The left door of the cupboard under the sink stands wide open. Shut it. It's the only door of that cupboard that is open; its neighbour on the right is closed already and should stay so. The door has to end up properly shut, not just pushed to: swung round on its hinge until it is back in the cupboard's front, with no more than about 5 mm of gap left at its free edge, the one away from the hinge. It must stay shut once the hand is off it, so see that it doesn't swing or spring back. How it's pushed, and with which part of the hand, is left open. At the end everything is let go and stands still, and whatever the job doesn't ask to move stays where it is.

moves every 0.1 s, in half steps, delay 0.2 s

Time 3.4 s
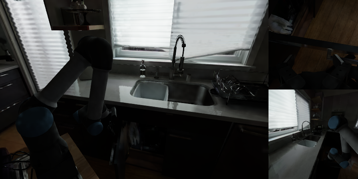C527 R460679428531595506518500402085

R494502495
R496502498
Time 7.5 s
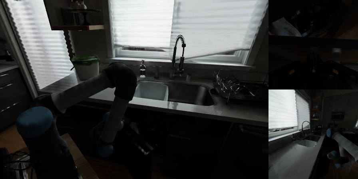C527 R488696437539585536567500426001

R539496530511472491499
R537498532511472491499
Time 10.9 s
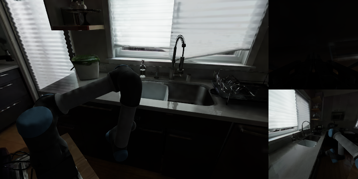C527 R503696455524571566594500465001

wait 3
R502498502
hold
R502500502
R502500504
R502500504
R502500504
R502500504
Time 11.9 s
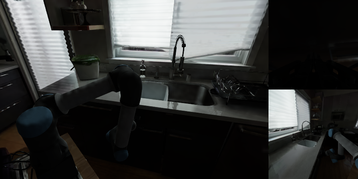C527 R503696456524571566594500465001

R502500504
R502500504
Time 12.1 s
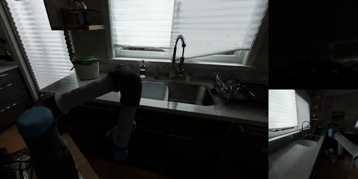C527 R503696456524571566594500466001

hold
R502500504
hold
R502500504
R502500504
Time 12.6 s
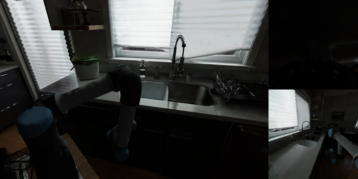C527 R503696457524571566594500466001

R502500504
R502498504
R502498504
R502498504
R500500500
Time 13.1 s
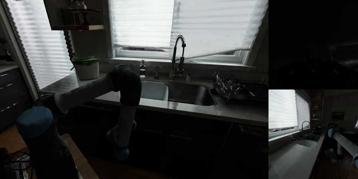C527 R503696458524571566594500465001

hold
R498498498
R498498498
R498496496
R498496496
R491468469
R486442444
R477408415500500500540
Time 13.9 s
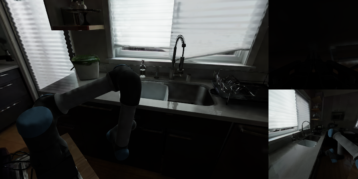C527 R503696458524571566594500465001

R473382394500500500540
R469366382500500500540
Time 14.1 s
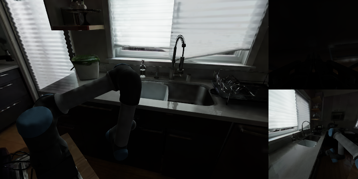C527 R502693455524571566594500465001

R474392407500500500540
R472388404500500500540
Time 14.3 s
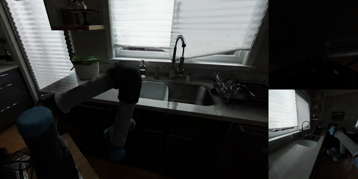C527 R501688451524571566594500465001

R479420431502500500540
R485444452502500500540
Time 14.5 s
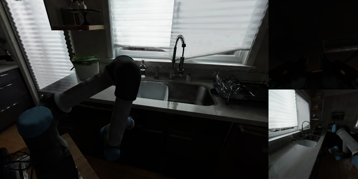C527 R499679442524572566594500465031

R491466471502500500540
R496482485500500500538
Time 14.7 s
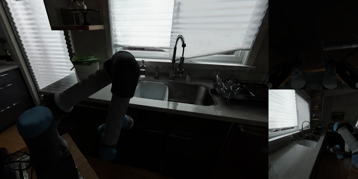C527 R498674438524571566594500466044

R497490492500500500526
R498496496500500500512
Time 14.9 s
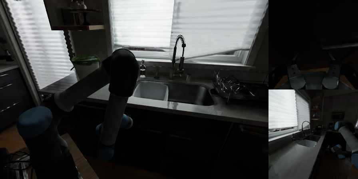C527 R498671436524571566594500466066

R500500500500500500505
hold
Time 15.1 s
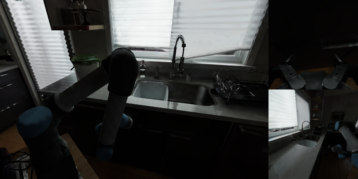C527 R497670435524571566594500466082

hold
hold
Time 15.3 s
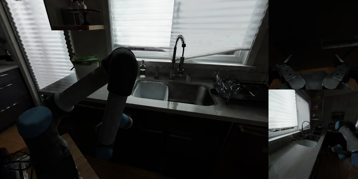C527 R497670435524571566594500466085

hold
hold
hold
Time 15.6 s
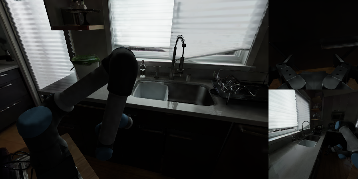C527 R497670435524571566594500465085

hold
hold
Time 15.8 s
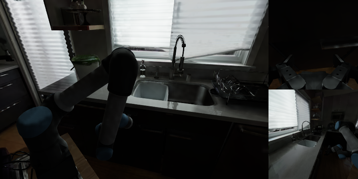C527 R498670435524571566594500466085

hold
hold
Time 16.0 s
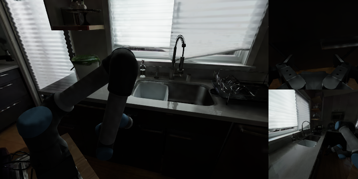C527 R497670435524571566594500466085

hold
hold
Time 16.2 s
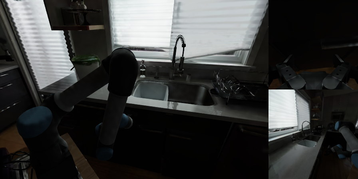C527 R497670435524571566594500466085

hold
hold
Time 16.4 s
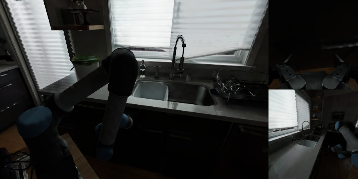C527 R497671435524571566594500466085

hold
hold
